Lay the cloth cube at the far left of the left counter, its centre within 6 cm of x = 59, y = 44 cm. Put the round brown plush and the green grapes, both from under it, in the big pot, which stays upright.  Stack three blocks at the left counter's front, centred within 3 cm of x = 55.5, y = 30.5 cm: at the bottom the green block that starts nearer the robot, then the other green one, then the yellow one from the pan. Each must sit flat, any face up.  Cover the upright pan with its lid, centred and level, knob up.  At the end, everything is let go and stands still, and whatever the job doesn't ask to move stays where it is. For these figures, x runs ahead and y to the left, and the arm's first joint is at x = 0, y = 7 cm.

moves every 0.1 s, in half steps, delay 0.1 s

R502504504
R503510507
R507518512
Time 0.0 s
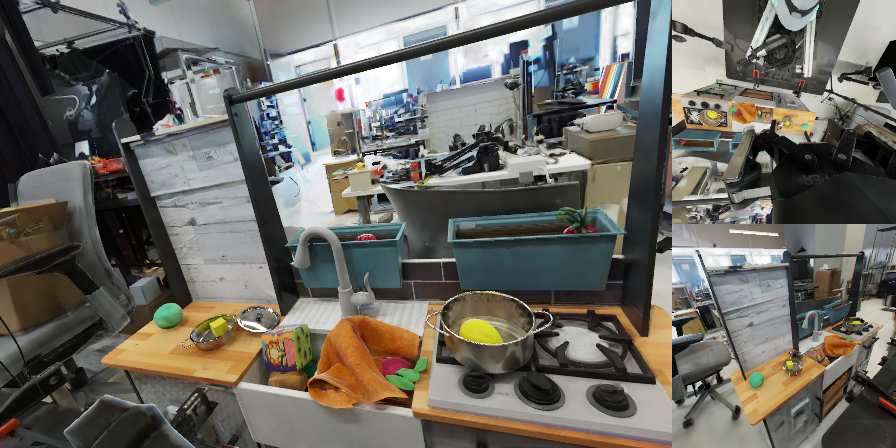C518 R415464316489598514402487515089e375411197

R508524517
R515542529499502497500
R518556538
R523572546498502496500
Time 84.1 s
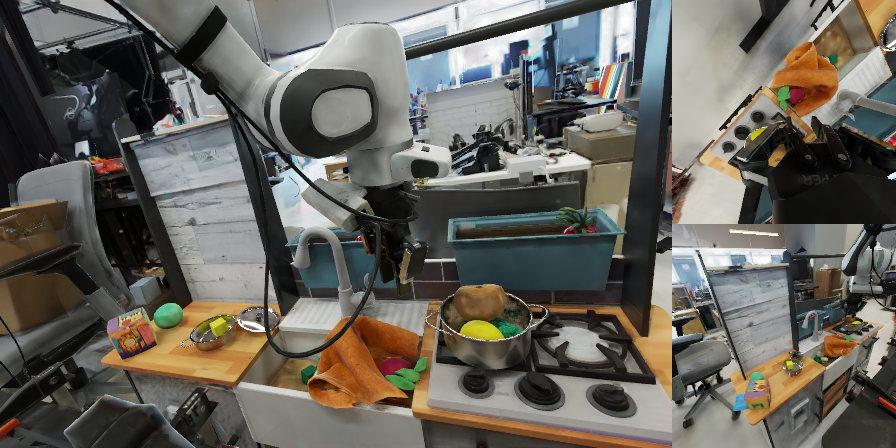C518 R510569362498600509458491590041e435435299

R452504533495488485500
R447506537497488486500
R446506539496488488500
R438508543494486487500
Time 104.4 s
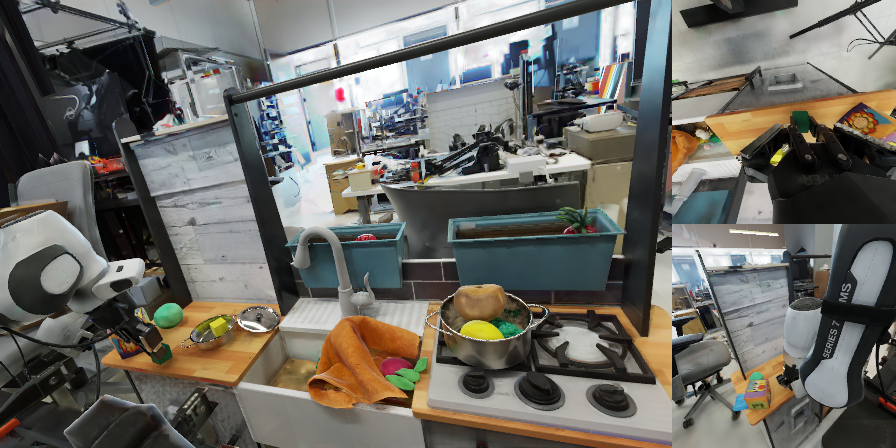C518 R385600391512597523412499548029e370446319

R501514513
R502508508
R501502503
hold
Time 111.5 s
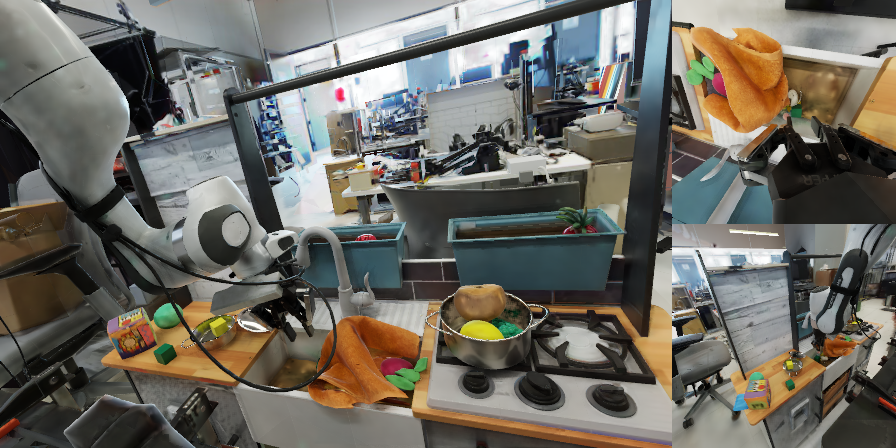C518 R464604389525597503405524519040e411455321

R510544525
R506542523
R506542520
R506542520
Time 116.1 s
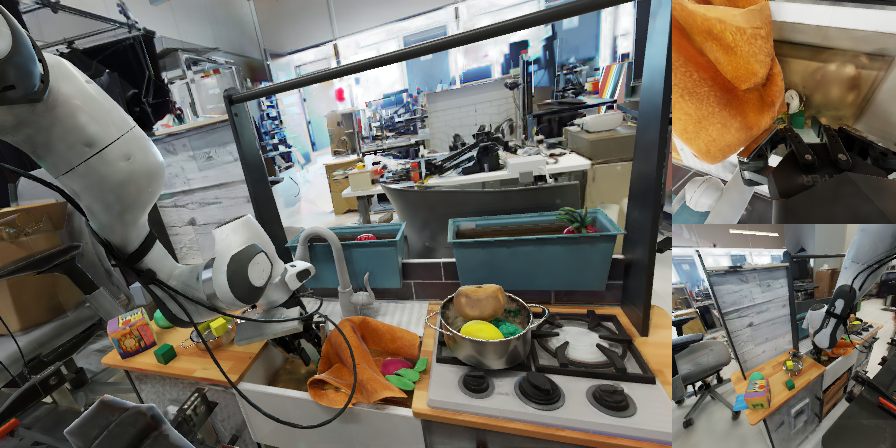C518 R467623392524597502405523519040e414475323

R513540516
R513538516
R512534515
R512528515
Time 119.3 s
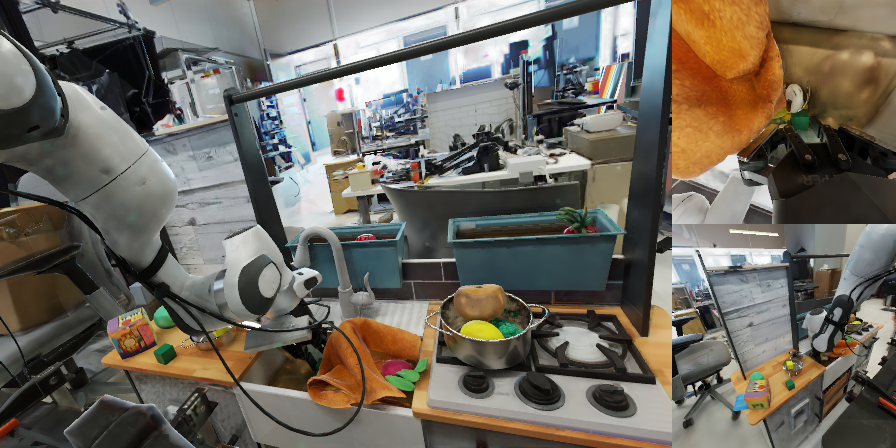C518 R469629394524597504405523519039e416483322

R498498496500502500462
R498498499500500500471
R498500499501500498471
R499500502501500498471
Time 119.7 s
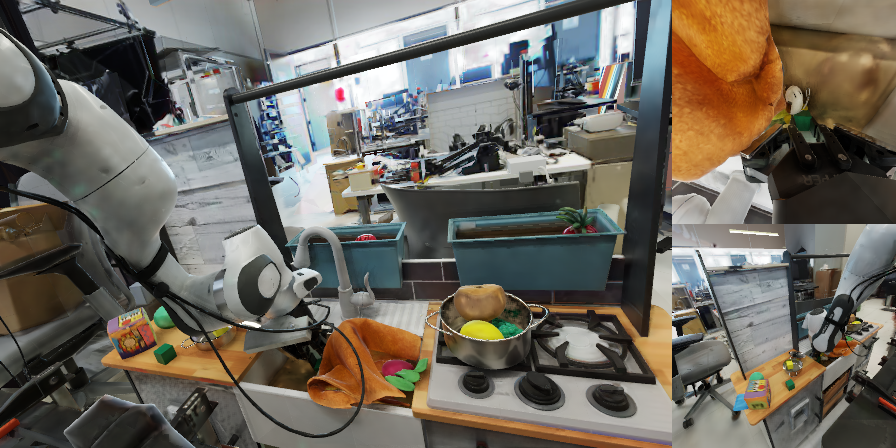C518 R469628394524597503405523519030e416483322

hold
hold
hold
R504500501
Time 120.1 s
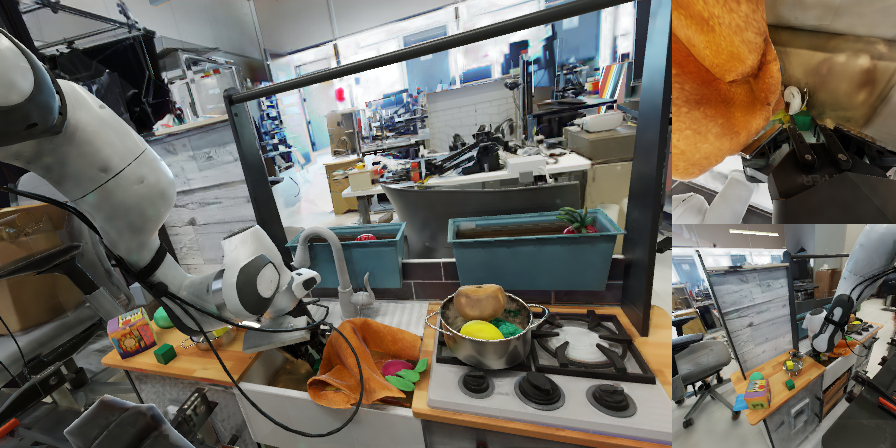C518 R468628394524597503404523519029e416482322

R494490501499502504490
R486482500501502510490
R473464494499502516490
R460448488499502521490
R456424476500502519490
R458404465499504516490
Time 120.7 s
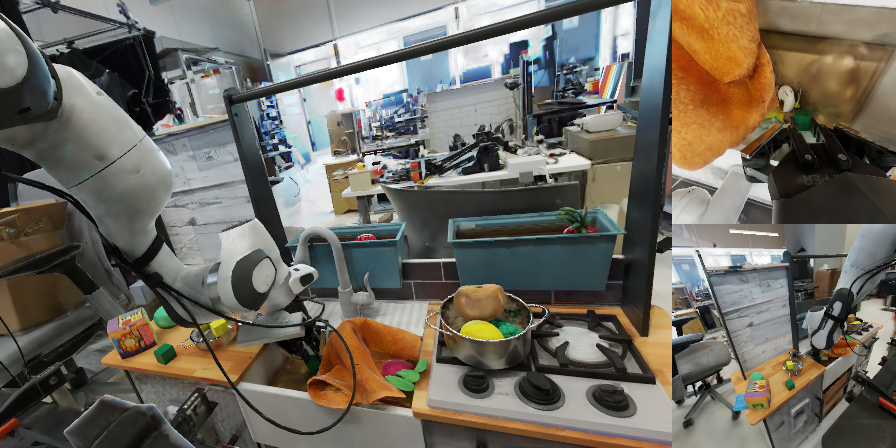C518 R465625394519598504404518521029e416477322

R464378467501506513490
R468356472505508510490
R474340478506510509490
R474330481506512509490
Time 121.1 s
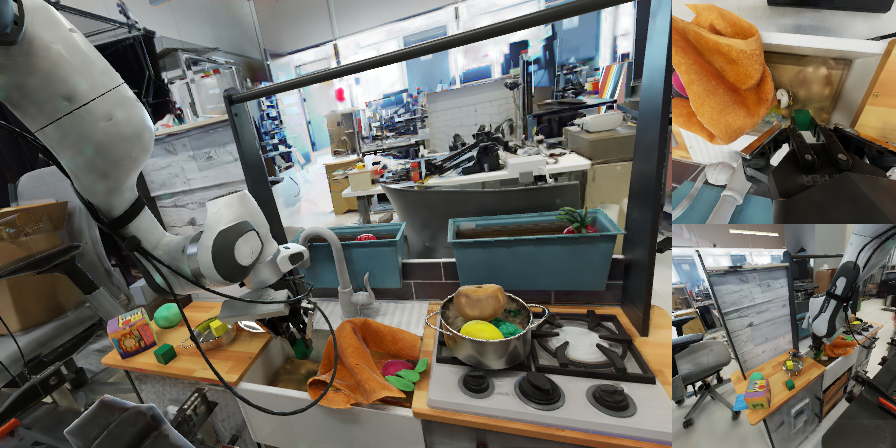C518 R461609392515599504404514525029e416460320

R453336484506512509490
R432346484506514509490
R409388486505512508490
R396426487503510507490
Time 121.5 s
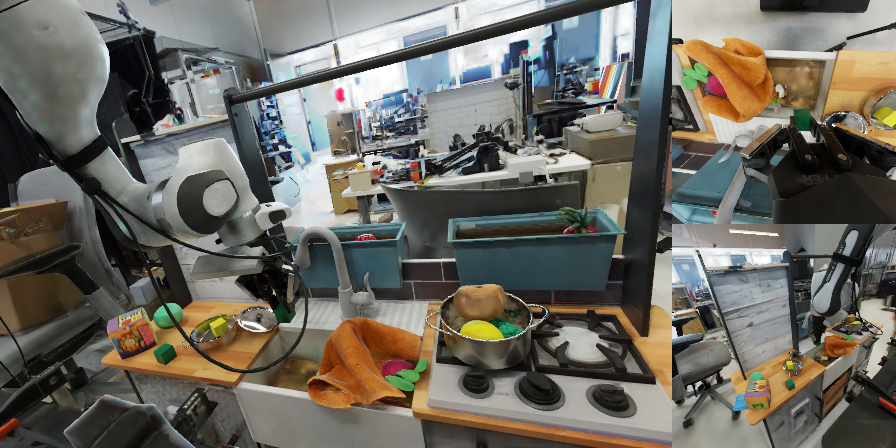C518 R456586391513599508406510532029e413441315

R393456492501510506490
R421478496501508503490
R428488503503508502490
R433492511504508501490
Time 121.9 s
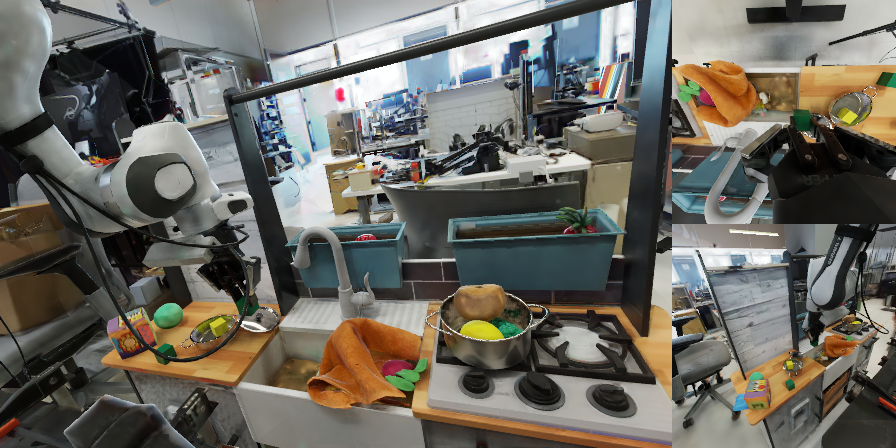C518 R439580389510599508407507536029e406431312

R426492514507508500490
R441492517506508499490
R436492518507508500490
R434492521507508500490
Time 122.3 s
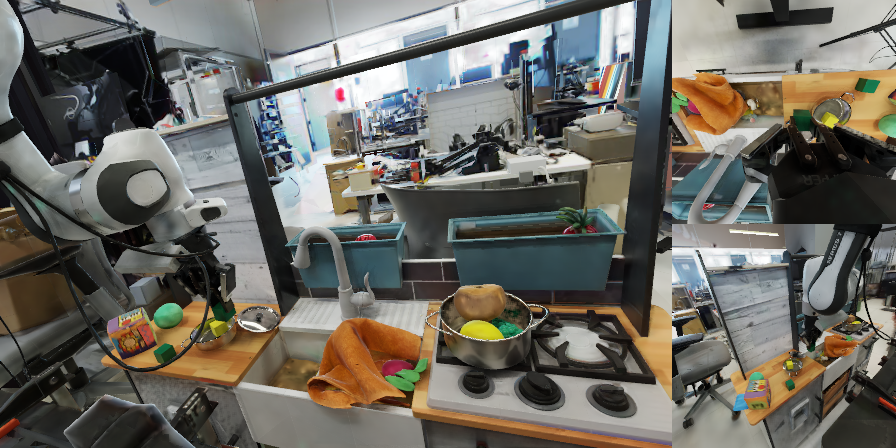C518 R427580389509599508408505539029e400430312

R425492523507508500490
R441492521507506500490
R435492522507506500490
R433492523507508500490
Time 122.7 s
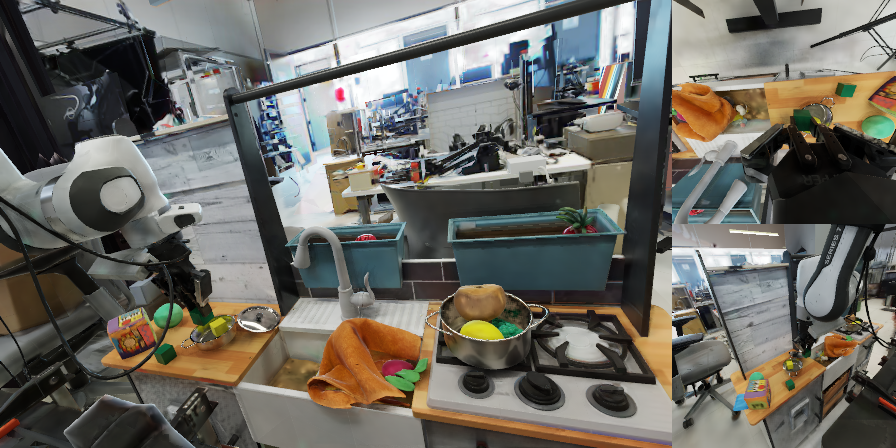C518 R415580390509599510410504542029e394429312

R424492522507508500490
R437492523507506500490
R433494523507506500490
R433498523507508500490
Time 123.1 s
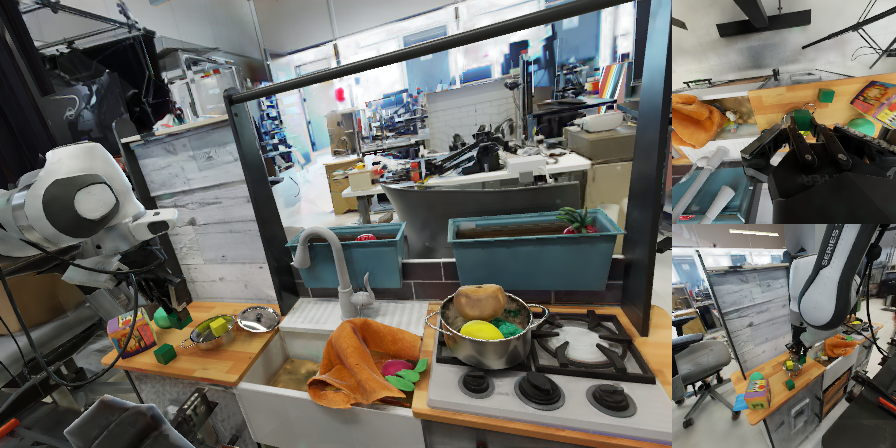C518 R403581390508599511411502546029e387429312

R434500524507508500490
R436502525507508500490
R450512525507504500490
R466520526506502499490
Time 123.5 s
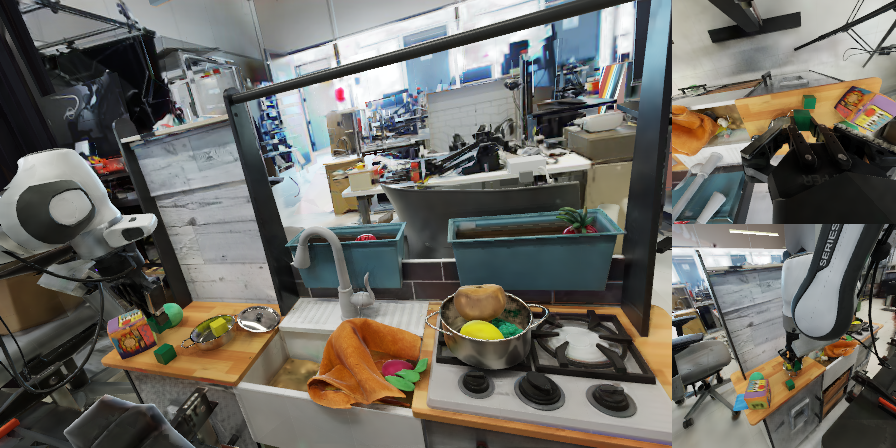C518 R394581391508599512413501549029e382429312

R481526526
R489528528
R490526529
R490524534
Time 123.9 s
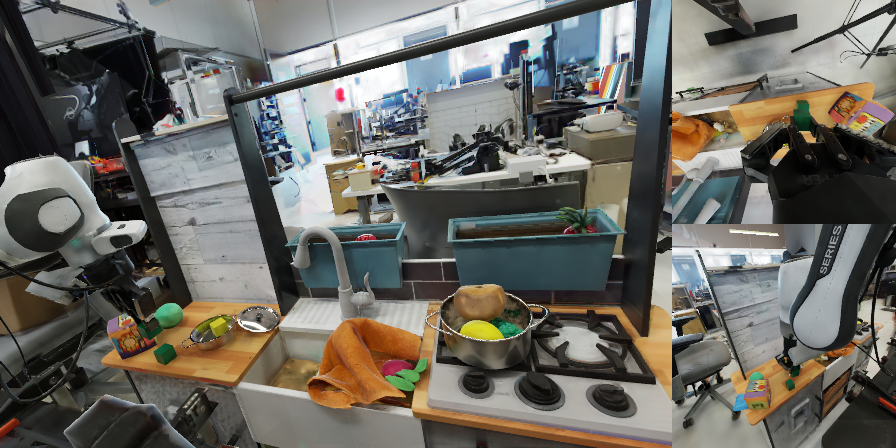C518 R388583390508599512413501550029e378430312

R488522537
R486522539
R488522540
R491520539
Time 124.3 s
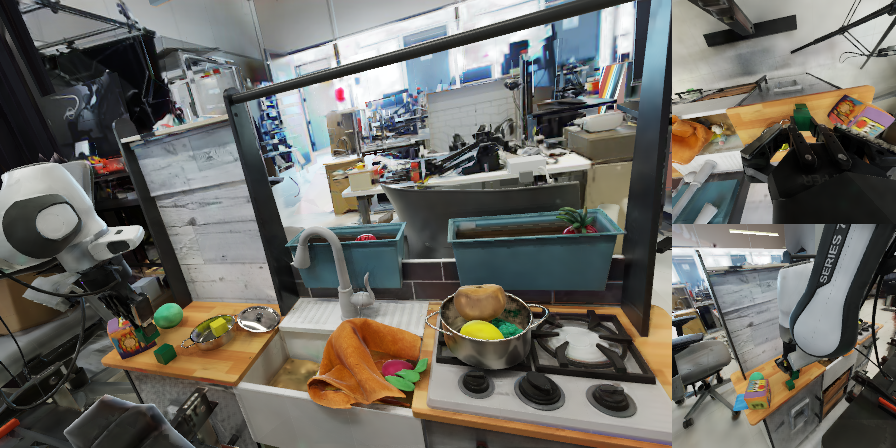C518 R386585389508599512413501550029e377431313

R496516538
R499512538
R501510539
R501510539
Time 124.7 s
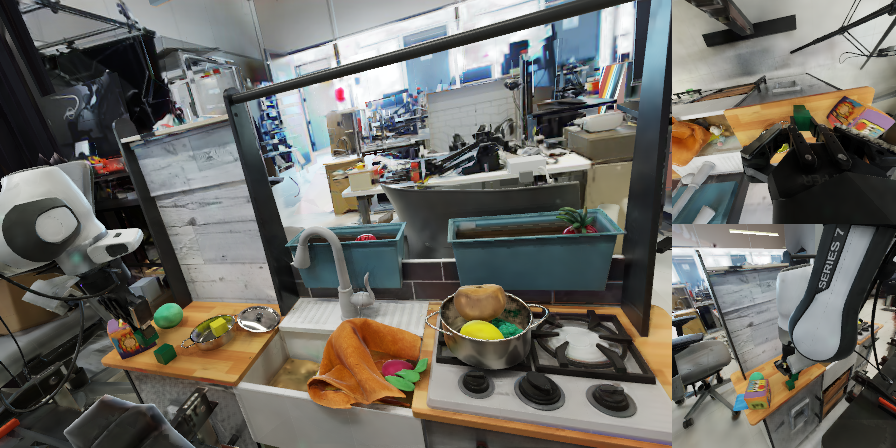C518 R385586389508599512413501550029e377432314

R501510539
R500510533
R500508526
R499504516
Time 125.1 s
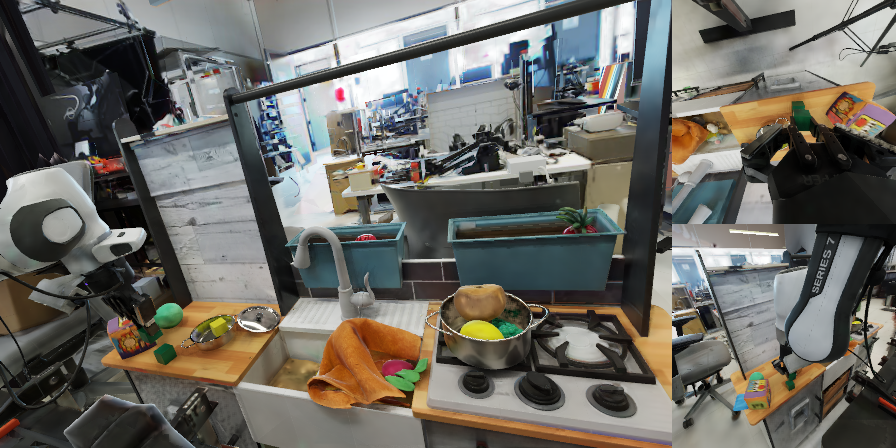C518 R385587393508599514413500550029e376434315

R498500506
hold
R501496496
R501496496
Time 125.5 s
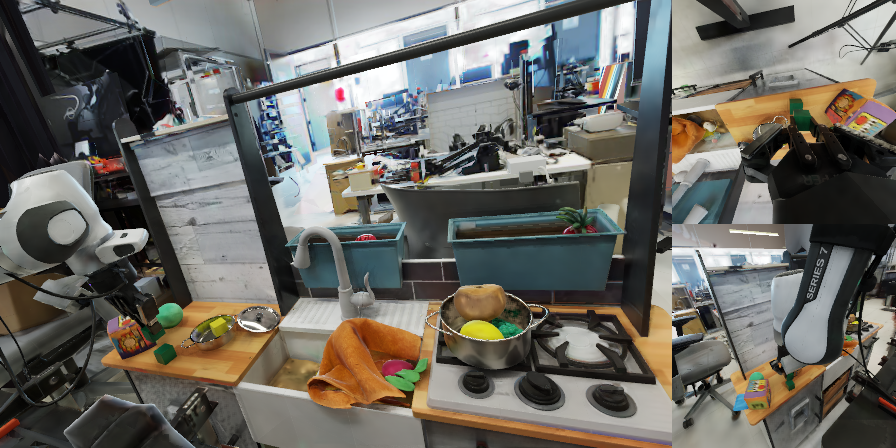C518 R385588395509599515413500550029e376436316

R501496496
R501496496
R501496496
R501496496
R501496496
R501496496
R501496496
R501496496
R501496496
R501496496
R501496496
R499498497
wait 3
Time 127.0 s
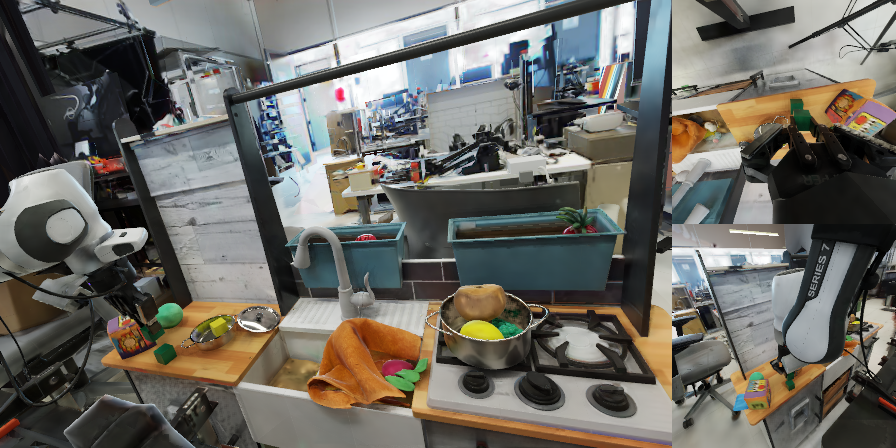C518 R385587394509599514413500550029e376435315

hold
R500508500497500501490
R501516503496498502490
R501526503493498503490
R501534503491496503490
R501538506491496503490
R501536510491494503490
R500536514493496503490
R497538515495496504490
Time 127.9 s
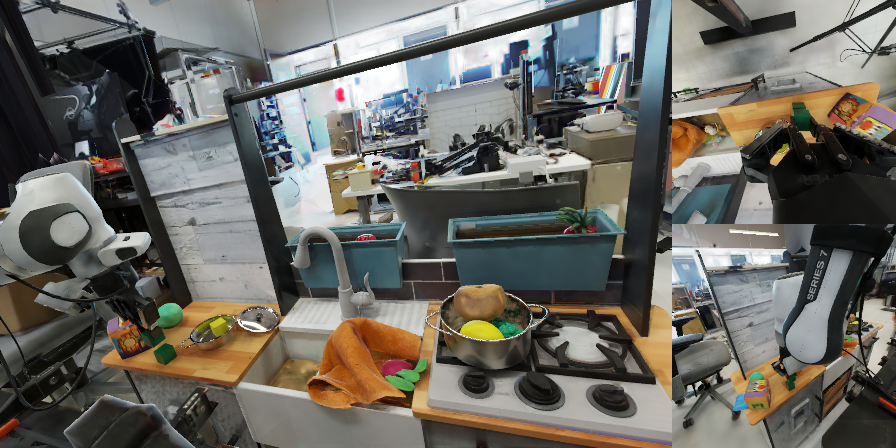C518 R386590393508599512413501549029e377436316

R498538513496496502490
R497538512496496502490
R498532513
R497526515
